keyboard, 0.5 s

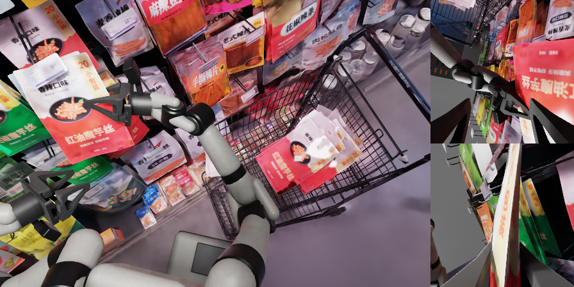R -355 622 351, -95 -31 -3, -16 40 90, 23. L -378 649 168, 58 51 63, -80 23 55, 60. Camera 1954, -10 93 35, 99 11 0

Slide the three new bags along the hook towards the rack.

R> a11 r3 s4 k2 e1 l1 x6
